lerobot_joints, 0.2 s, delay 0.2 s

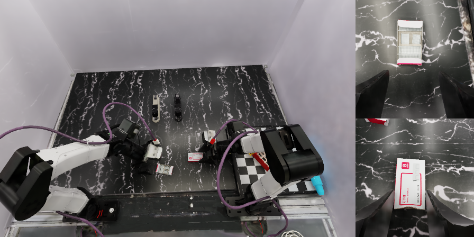R joints 11 91 24 2 -65 -61, 206 -125 22, 1 92 -39, 100 -2 -2, 40. L joints -36 81 38 -25 42 56, 162 73 56, -16 -71 -69, -98 20 3, 66. Camera -129 -37 835, 55 0 -84, -3 -100 -2
{"right_j1.pos": 10.8, "right_j2.pos": 91.3, "right_j3.pos": 24.2, "right_j4.pos": 2.0, "right_j5.pos": -64.8, "right_j6.pos": -61.1, "right_grip.pos": 43, "left_j1.pos": -35.7, "left_j2.pos": 80.9, "left_j3.pos": 38.2, "left_j4.pos": -24.8, "left_j5.pos": 42.0, "left_j6.pos": 55.9, "left_grip.pos": 71}

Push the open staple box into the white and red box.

{"right_j1.pos": 10.8, "right_j2.pos": 91.2, "right_j3.pos": 24.2, "right_j4.pos": 1.9, "right_j5.pos": -64.7, "right_j6.pos": -61.1, "right_grip.pos": 38, "left_j1.pos": -35.9, "left_j2.pos": 81.5, "left_j3.pos": 40.1, "left_j4.pos": -24.6, "left_j5.pos": 44.6, "left_j6.pos": 55.7, "left_grip.pos": 72}
